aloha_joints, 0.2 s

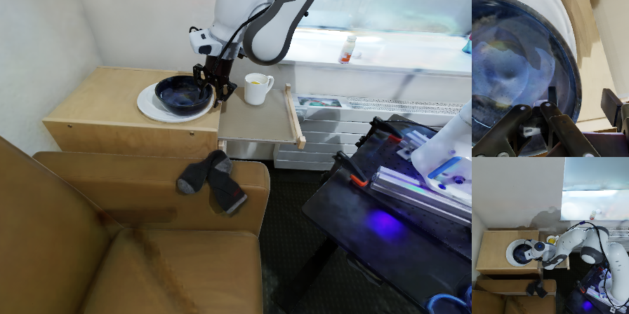R joints 5 39 13 -116 -27 167 -73, 605 234 63, 23 11 -97, -90 -35 -26, 47. Camera 101 633 468, 47 -51 -72, -69 -72 6
[0.091, 0.676, 0.231, -2.027, -0.470, 2.918, -1.267, 0.56]

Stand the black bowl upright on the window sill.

[0.105, 0.669, 0.221, -2.030, -0.471, 2.912, -1.257, 0.55]
